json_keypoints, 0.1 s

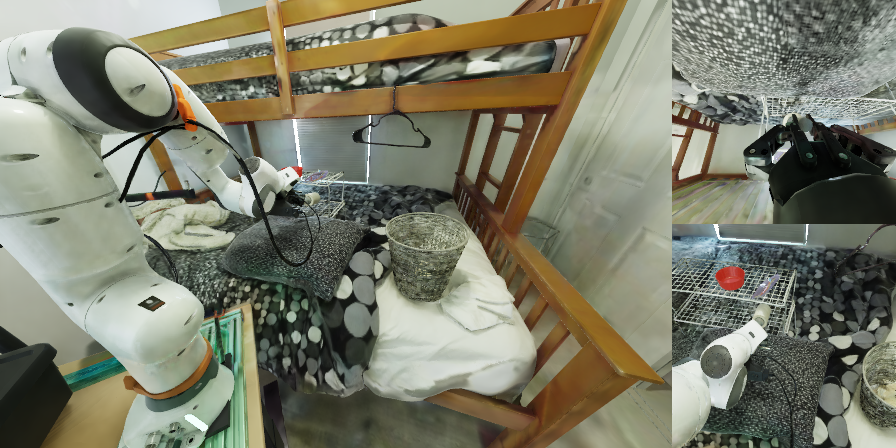R 396 485 275, 47 57 -68, -78 63 -1, 22. Camera 235 -351 620, 33 81 -48, 91 -40 -5
{"arm": {"points": [339.6, 417.2, 356.0, 412.3, 472.2, 275.1, 379.7, 498.7, 274.8]}}

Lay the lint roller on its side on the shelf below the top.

{"arm": {"points": [366.2, 449.3, 342.9, 431.2, 512.5, 263.6, 415.6, 525.2, 263.5]}}
